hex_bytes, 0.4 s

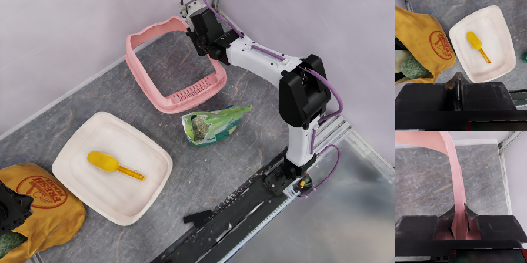R 7 672 524, -28 63 72, 86 -18 49, 13. L -367 472 -16, -32 81 49, 86 3 51, 0. Camera 801, 0 96 27, 100 0 0

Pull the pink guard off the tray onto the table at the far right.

6D3A698D676F850806FFF7F78038097F77F9804FFF
